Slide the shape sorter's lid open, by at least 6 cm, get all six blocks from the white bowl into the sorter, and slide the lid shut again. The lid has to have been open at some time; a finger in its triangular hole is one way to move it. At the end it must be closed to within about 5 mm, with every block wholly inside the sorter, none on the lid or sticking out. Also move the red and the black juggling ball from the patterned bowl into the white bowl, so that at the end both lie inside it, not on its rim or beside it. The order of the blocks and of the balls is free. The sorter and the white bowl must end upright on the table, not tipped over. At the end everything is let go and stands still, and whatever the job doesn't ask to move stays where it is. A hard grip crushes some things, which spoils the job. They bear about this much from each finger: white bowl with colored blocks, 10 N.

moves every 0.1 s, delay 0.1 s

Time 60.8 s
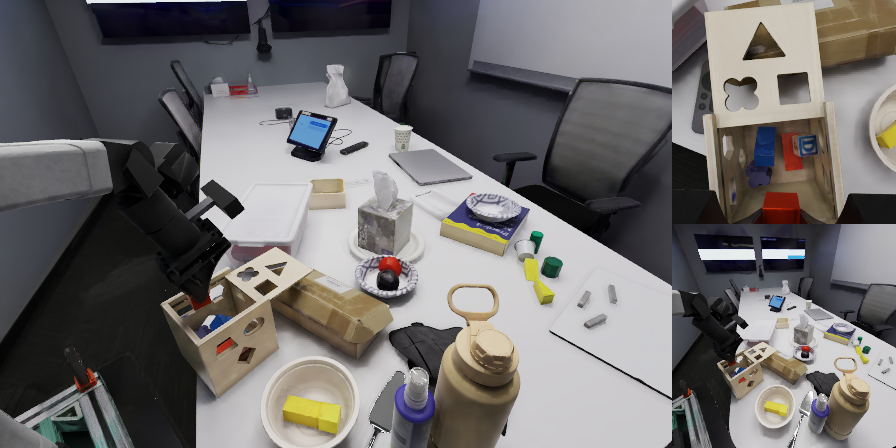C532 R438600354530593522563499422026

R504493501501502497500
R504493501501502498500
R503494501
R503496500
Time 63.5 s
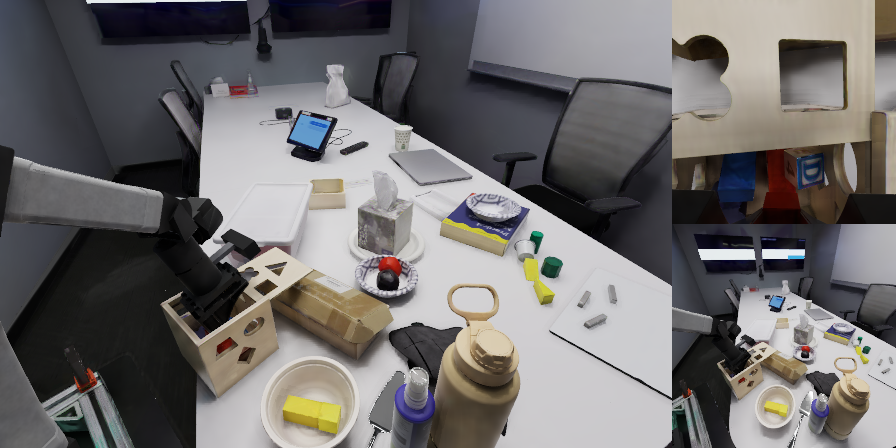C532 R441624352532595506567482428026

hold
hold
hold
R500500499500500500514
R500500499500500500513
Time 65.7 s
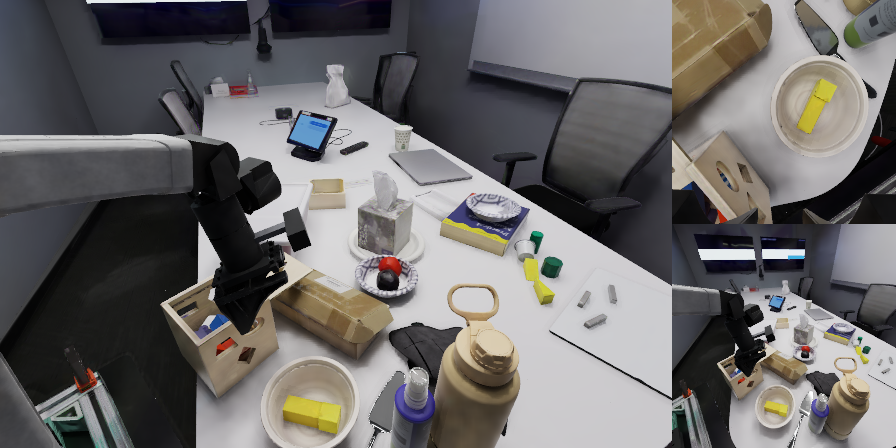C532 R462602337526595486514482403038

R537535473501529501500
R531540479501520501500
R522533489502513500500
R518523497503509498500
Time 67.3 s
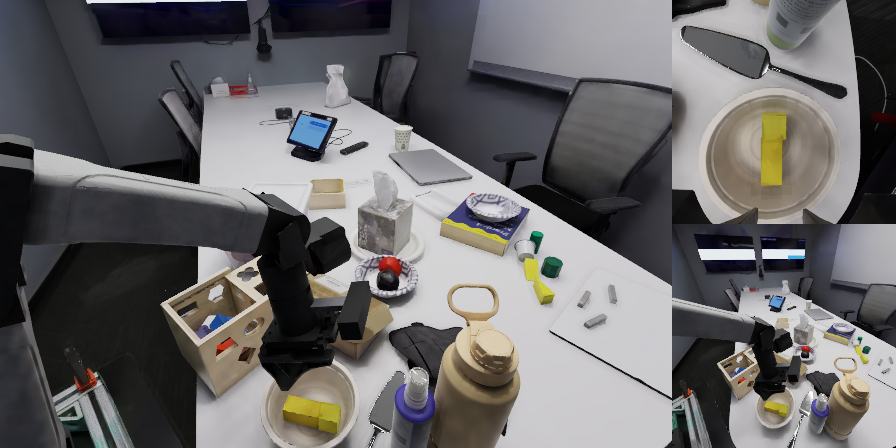C532 R477617326518596477477482404038

R504508500502499500506
R509516499503499499506
R516529499505498498500
R521539499506497497500
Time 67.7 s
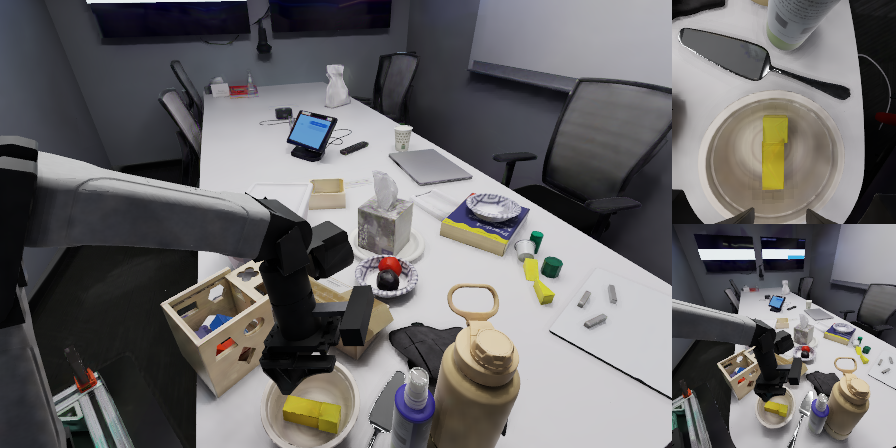C532 R478621325518596479476484404044

R518540501505496497500
R514537503505496496500
R509529506504496496500
R507525505503496496500
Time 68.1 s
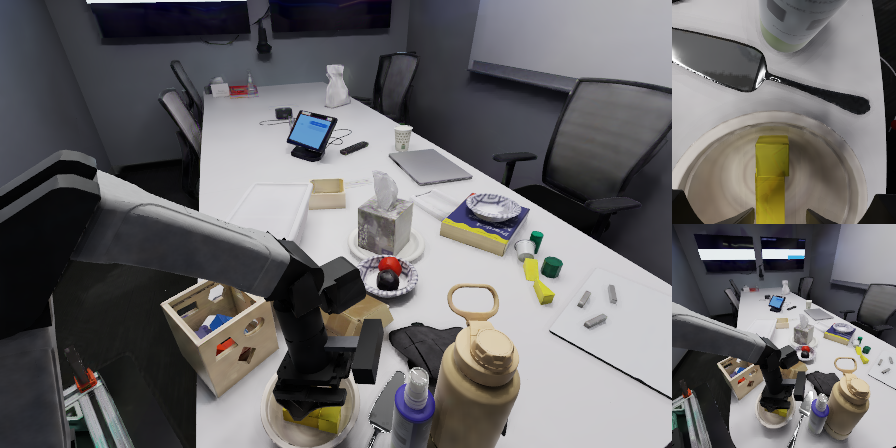C532 R481633324518597482476487404044

R506520505502496497500
R504517503501497497500
R503510503501497498500
R503505502501497498500
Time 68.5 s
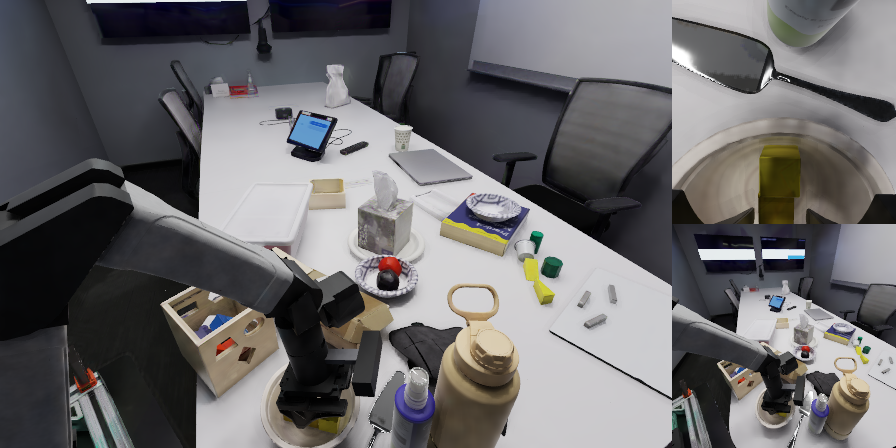C532 R481639324519597484476489404044

R503502502500497499500
R501501501
hold
hold
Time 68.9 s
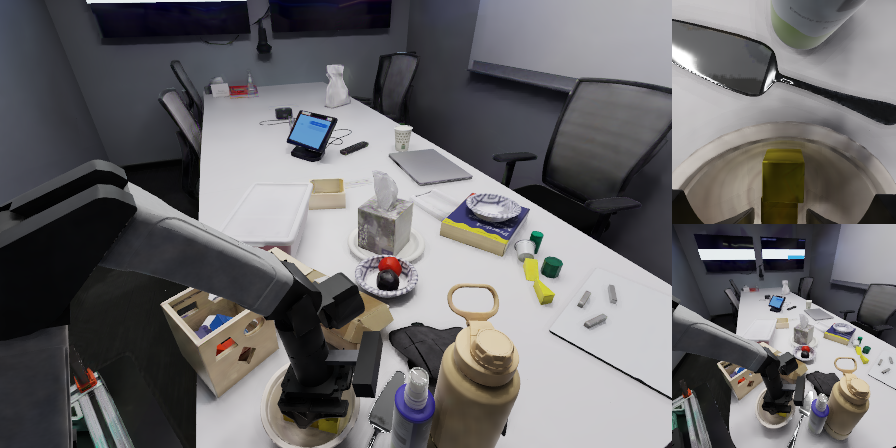C532 R482639325520597485477490403044

R500501500500498500474
R500501500500499500474
R500501500500499500486
R499501500500499500495
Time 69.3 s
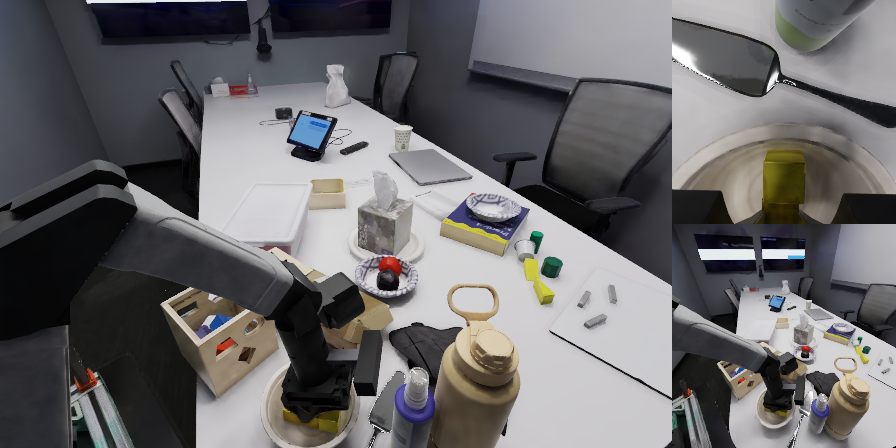C532 R482639325521597485478490403023

R500501499500500500495
R500501499500500500495
R500489500500500500505
R499478500
R499454500
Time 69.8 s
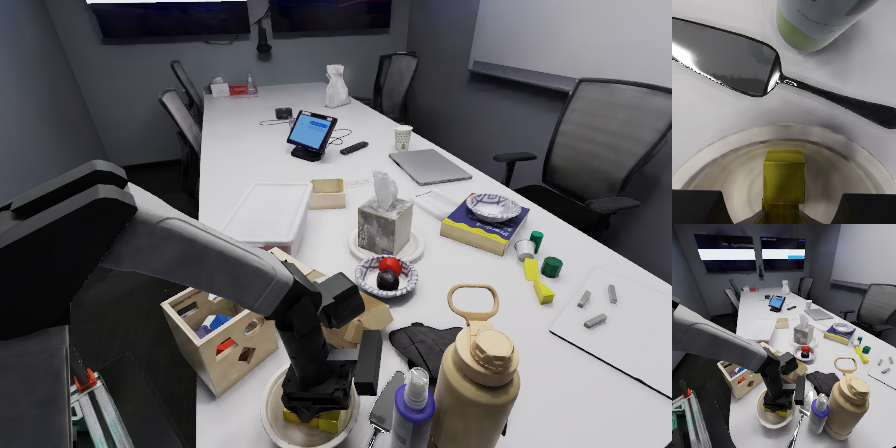C532 R482639325520597485479489403023

R500431500
R495414511502499495500
R485409517503499493500
R466416522501500494500
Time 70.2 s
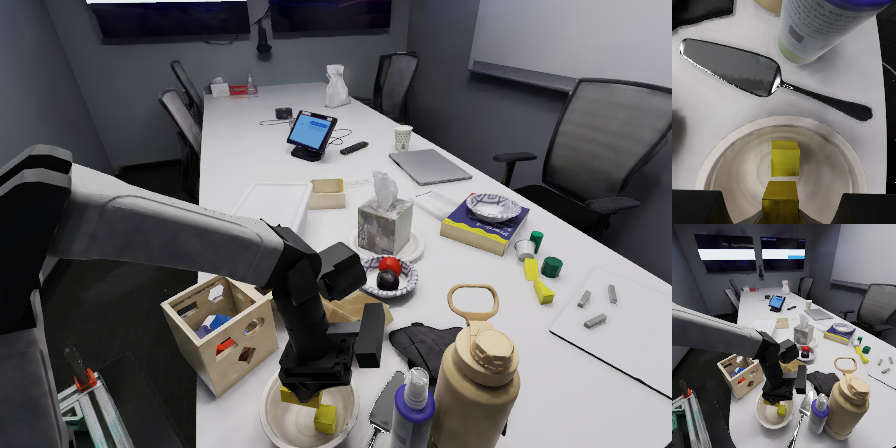C532 R482619328524596488481492402023

R455425522499502495500
R447440526499504495500
R443450528499506494500
R439467532500507494500
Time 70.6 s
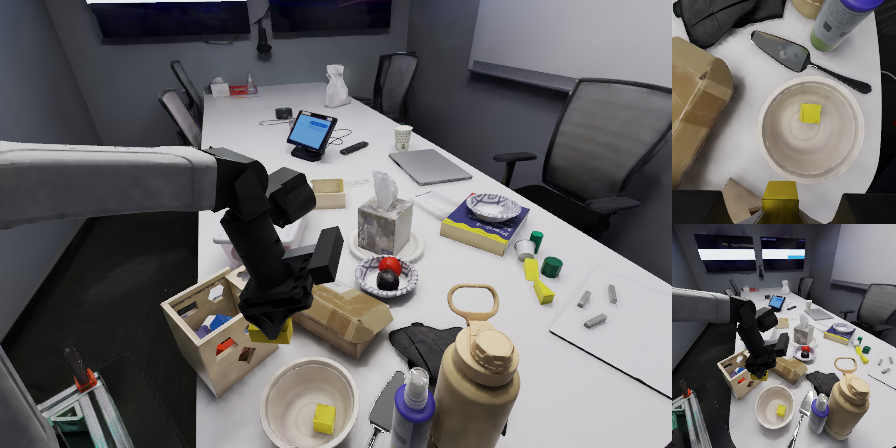C532 R469602339529595490486494401023

R439478535501508493500
R445485534502509492500
R453488533502510492500
R468491527502511493500
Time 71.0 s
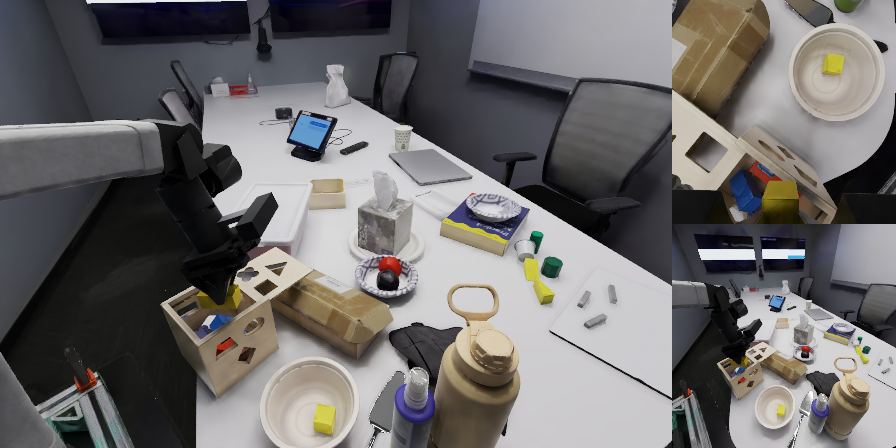C532 R448598352533594491488494401023

R477493521502510494500
R489492511502509494500
R497491506502508495500
R502490502502506496500
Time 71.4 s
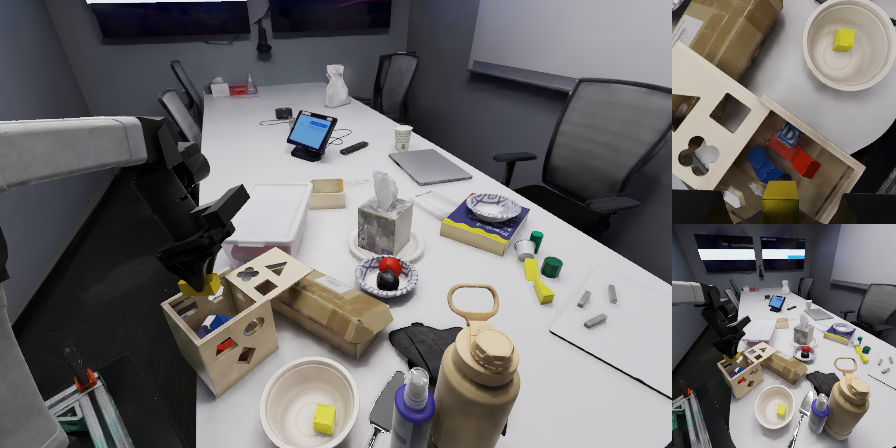C532 R438598359536593489483495402023

R503490502502505496500
R503491501501503497500
R503491502501502497500
R503491502502502497500
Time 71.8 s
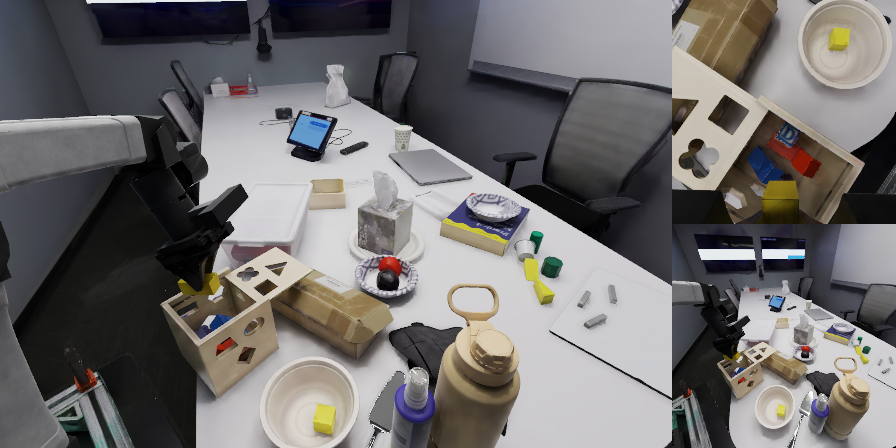C532 R438598359536593488481495402023

R503491502502502497500
R503492501502502497500
R502494500
R501496499
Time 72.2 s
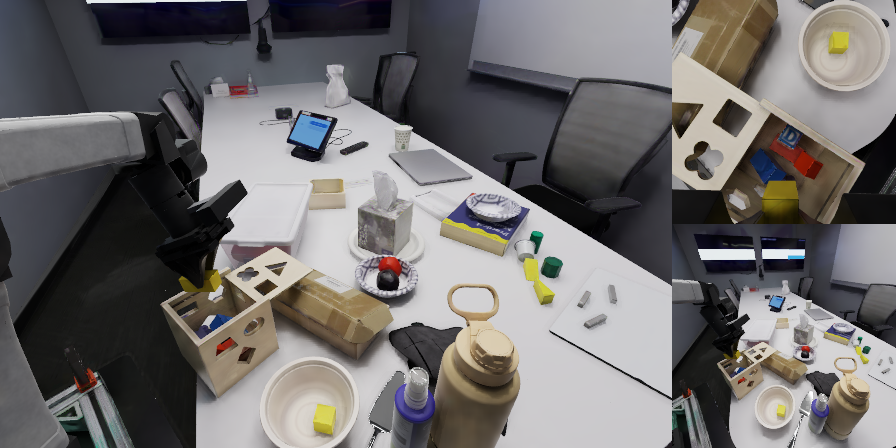C532 R439597360538592488479496402023

R500497499
R500497500
R500498501
R500497501
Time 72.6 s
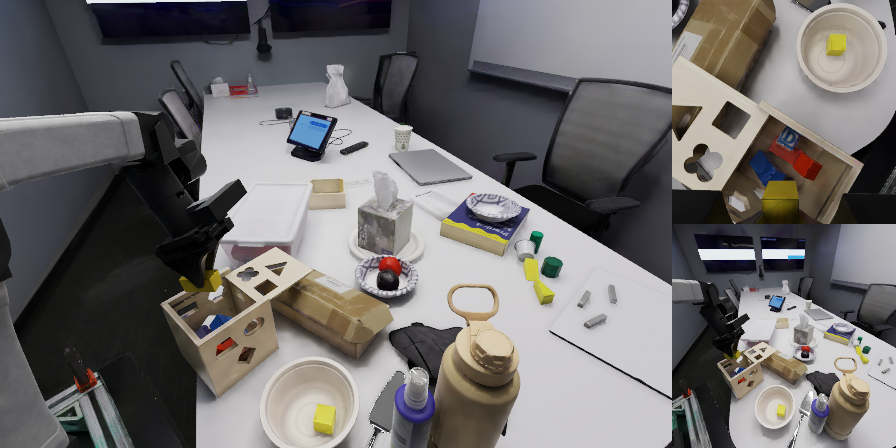C532 R439596359538592488479496402023

R500498501
R500498501
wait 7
R503508500500503500500
R507517499501506500500
R514533497502512499500
